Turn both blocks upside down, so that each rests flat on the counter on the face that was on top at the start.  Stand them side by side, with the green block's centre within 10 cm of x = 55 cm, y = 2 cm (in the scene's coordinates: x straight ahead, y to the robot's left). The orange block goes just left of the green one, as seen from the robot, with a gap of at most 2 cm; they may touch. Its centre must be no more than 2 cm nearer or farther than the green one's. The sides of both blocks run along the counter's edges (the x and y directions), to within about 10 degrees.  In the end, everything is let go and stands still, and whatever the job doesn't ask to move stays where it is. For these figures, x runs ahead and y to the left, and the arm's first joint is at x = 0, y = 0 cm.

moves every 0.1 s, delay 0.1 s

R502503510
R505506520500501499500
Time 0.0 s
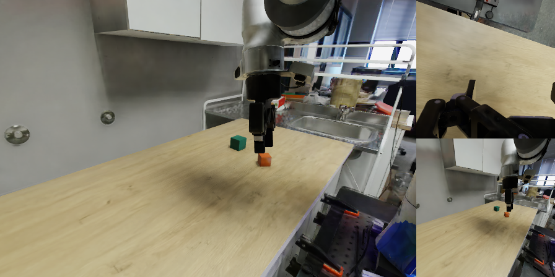C521 R535551358506596473454479414089e629437328

R511512544499506496500
R516517565498510493500
R518520581496515489500
R517521587495518486500
R516522588492519483500
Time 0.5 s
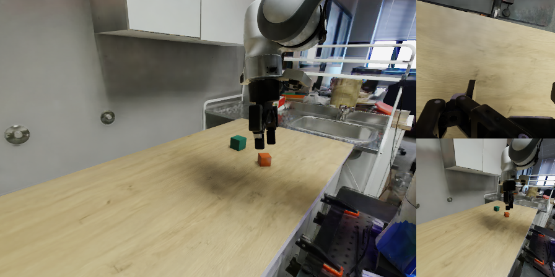C521 R540556374508595471442481421089e622437333

R516521587491521482500
R515521586489523481500
R515520586488525480500
R514520585486526480500
R513520583485528480500
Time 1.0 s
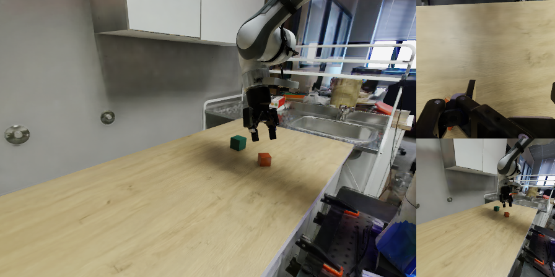C521 R549563405515589457419486442089e603441354

R509520576482530481500
R505520570479532482500
R501518556479530485500
R497517545480528488500
R494512530485519492500
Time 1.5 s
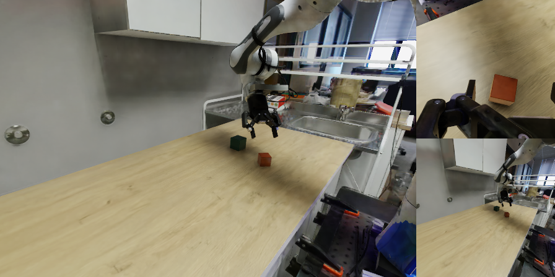C521 R556571429512574434402496478089e589458379

R492507520490512495500
R491500512495507496500
R491494507497504497500
R493491504498503498500
R494491503499503499500
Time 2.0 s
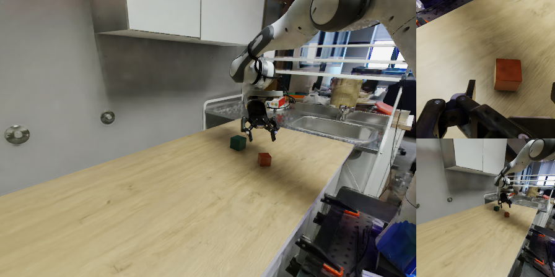C521 R556575434507567426400500490089e586469390

R495492502499503499500
R495493501498503499500
R496495501
R498497502
hold
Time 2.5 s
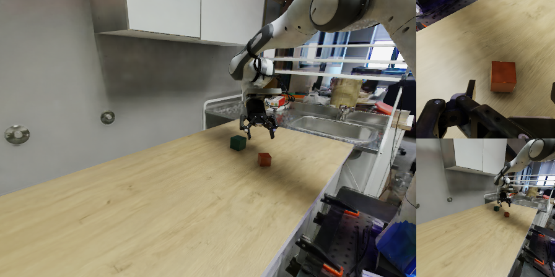C521 R554573434506566425400500492089e586469390

hold
hold
hold
hold
hold
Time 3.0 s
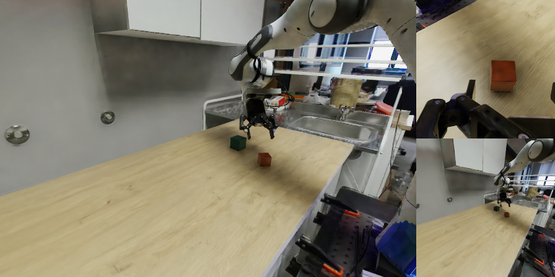C521 R554573435506565425400501493089e586470391

hold
R501505495
R502511491
R504524482
R505536474501501501500
R504542470
R503541468
R502531473
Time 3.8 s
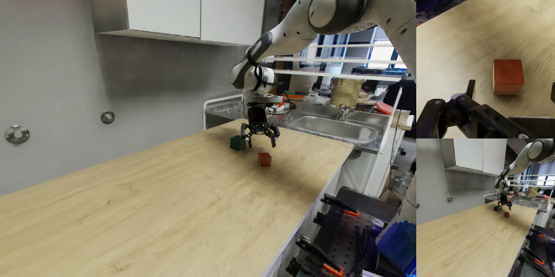C521 R555582430505564424400502495089e585470391

R502523479502498502500
R502513487502498502500
R501507492502498503500
R501504495502498503500
R501503495503498503500
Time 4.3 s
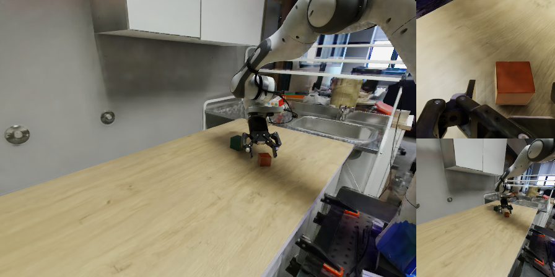C521 R556589425505564423400503496089e584470390

R501504495503498503460
R501504495502498503460
R501502494502498502460
R501499495501499501460
R500497497501499501460
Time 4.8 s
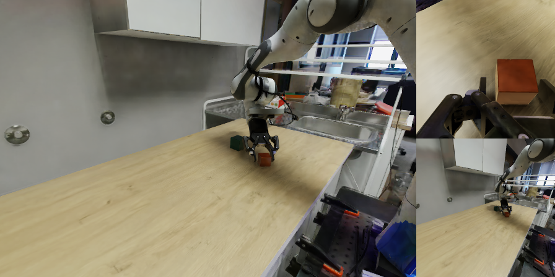C521 R556591424505565424400501495060e584470390

R500497499501499501460
R500497499501499501460
R501498499501500500461
R501498499501500500461
R501499500500500500461
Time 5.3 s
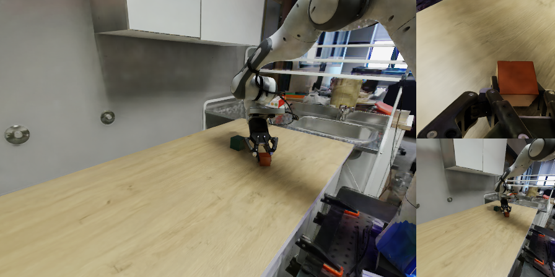C521 R556590423504566425400500494040e584469389

hold
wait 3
R500492501501500499490
R500484500
R494478500512503500490
R490473498522505500490
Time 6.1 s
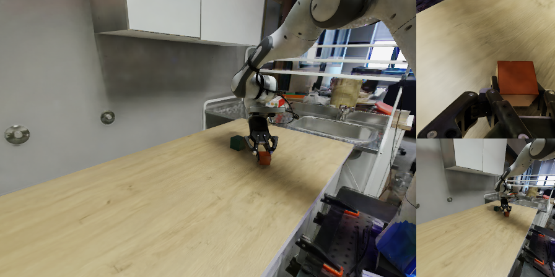C521 R555588424504567426400499494040e585466387

R484476494533509499490
R480478488538511498490
R481483483541511497490
R483487481542511496490
R485491482541511496490
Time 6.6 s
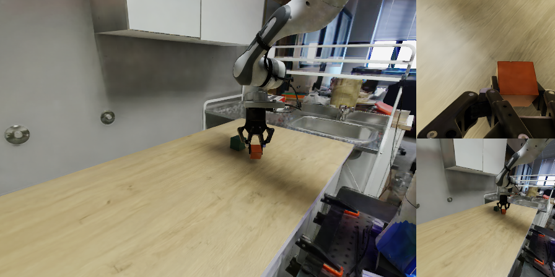C521 R546583426498592461400500504040e591450369

R486492484539511496490
R487493488534510497490
R487494491531510498490
R488494495527509498490
R488495497525509498490
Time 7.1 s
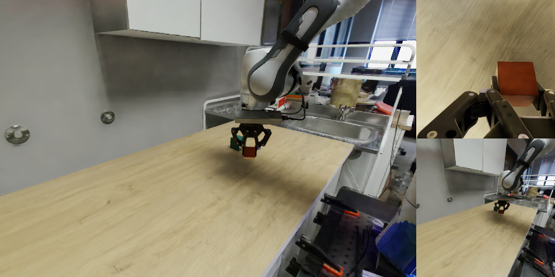C521 R540582422503600509401502515040e600441353

R487495499523508497490
R486494501523508497490
R484494502525508496490
R484495504527509495490
R483498505529509493490
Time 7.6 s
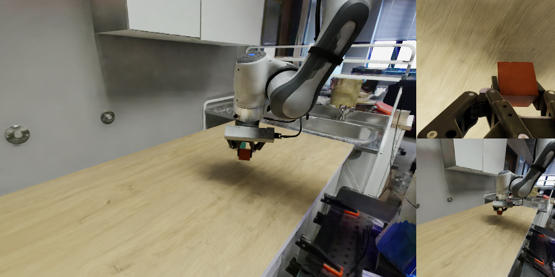C521 R536581419509592538403500523040e599441350

R480500508530509492490
R480508511524507494490
R481515512517505496490
R486519514510503498490
R490519516507502498490
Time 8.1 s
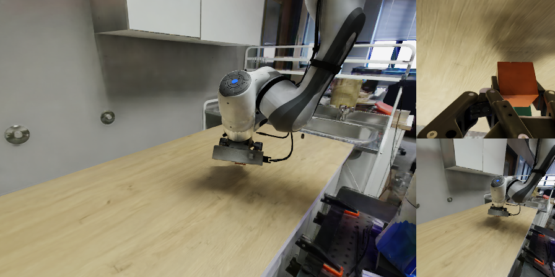C521 R532583417519579559405500530040e591443348

R491515515505502499490
R491512513504501499490
R491507512504501500490
R490504511504500500490
R491502510504500500490
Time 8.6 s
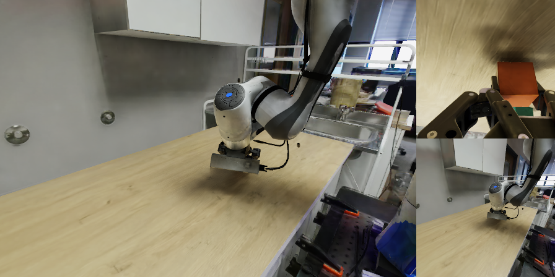C521 R532588418521577560405501532040e586445350

R491502510504500500490
R491501510503500500490
R491501510503500500490
R492502508503500500540
R495503506502500500540
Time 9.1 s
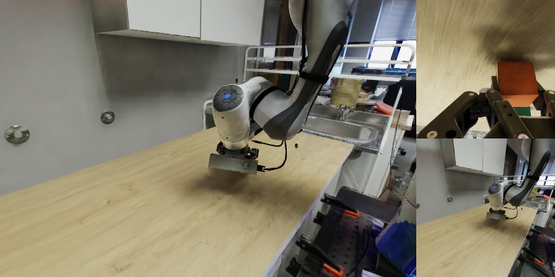C521 R531588419521576561405500532040e585446350

R498500503498500501540
R500497500494500502540
R500494498481500506532
R501492495467500510522
R502488495463499512512
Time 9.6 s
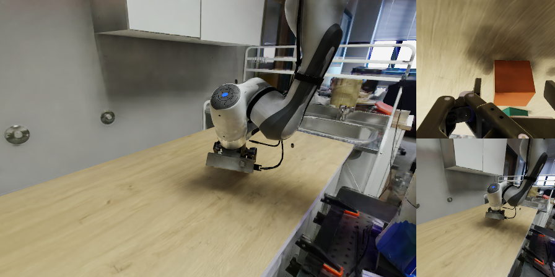C521 R529590420520581555406500533081e584447351

R501484498468498512500
R501484496470497513500
R501488491476497511500
R500491489473497512500
R499492491478497511500
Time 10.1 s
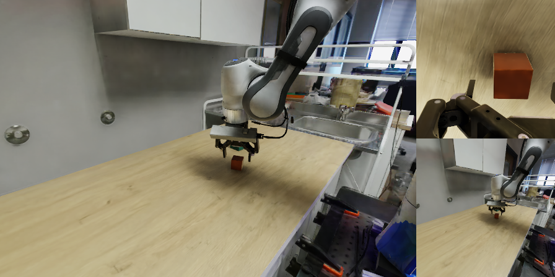C521 R530588420509598518406502535089e591445356

R499491493471497513500
R499492494465497514500
R497494495458498517500
R494498500456498519500
R491503502455498520500
